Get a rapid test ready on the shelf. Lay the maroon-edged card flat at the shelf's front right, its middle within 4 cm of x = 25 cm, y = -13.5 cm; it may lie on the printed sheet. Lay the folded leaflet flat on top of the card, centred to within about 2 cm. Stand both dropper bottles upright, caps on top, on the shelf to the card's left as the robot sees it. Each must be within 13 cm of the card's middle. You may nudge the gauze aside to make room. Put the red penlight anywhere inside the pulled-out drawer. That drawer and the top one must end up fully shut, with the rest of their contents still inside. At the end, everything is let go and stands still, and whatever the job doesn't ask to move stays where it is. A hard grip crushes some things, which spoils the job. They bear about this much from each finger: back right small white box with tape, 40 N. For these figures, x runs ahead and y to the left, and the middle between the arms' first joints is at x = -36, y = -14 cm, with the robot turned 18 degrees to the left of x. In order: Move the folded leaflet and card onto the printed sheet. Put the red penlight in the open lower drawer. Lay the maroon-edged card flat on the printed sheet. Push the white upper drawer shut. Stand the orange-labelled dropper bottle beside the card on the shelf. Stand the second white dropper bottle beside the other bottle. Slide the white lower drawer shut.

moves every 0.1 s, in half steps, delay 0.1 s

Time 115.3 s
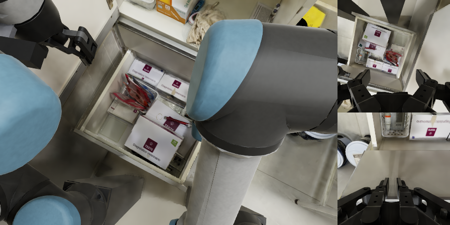C576 R543706334523587543411500546015 L451606303500600500402500518079

R510486515
R508486513
R508488511
R505490509
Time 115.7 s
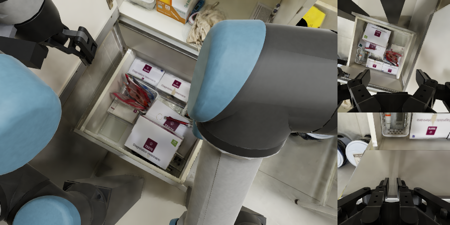C576 R544706335523587543411501546015 L451606303500600500402500518079

R505490509
R505490509
R505490509
R505490509
R494472487504502499510
R483456466504502499510
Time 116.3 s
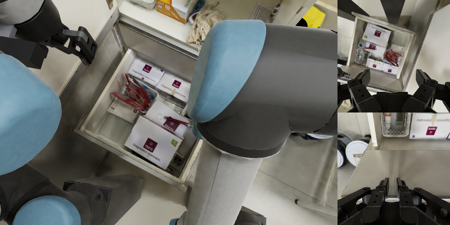C576 R544706335523587543411501546015 L451606303500600500402500518079

R472440443504502499510
R463430426502500500510
R471444439502500500505
R480460456
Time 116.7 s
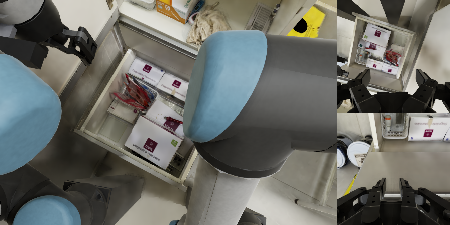C576 R541700330523587544411500546025 L451606303500600500402500518079

R488476475
R496486488
R499490494
R502494498
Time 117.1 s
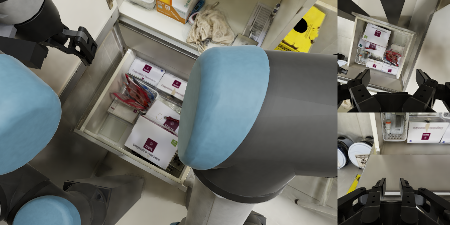C576 R539697326523587544411500546025 L451606303500600500402500518079

hold
hold
hold
hold
